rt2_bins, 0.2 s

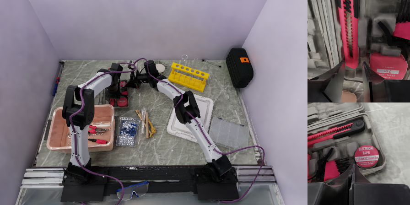R 519 142 39, 9 96 -28, 98 -13 -16, 0. L 414 216 37, 25 16 -95, 10 -99 -14, 29. Camera -166 9 965, 52 -3 -86, -2 -100 2

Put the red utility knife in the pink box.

0 128 128 127 128 128 128 255 128 128 127 128 128 128 171
